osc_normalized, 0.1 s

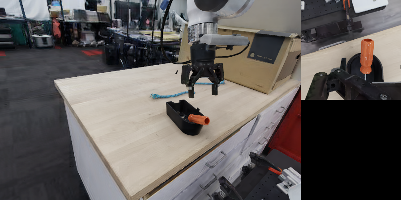R 370 124 158, -36 8 -93, 25 97 -1, 89. Camera 103 563 385, 68 -56 -47, -59 -80 8

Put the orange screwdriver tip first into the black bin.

[0.000, 0.000, 0.000, 0.000, 0.000, 0.000, -0.99]
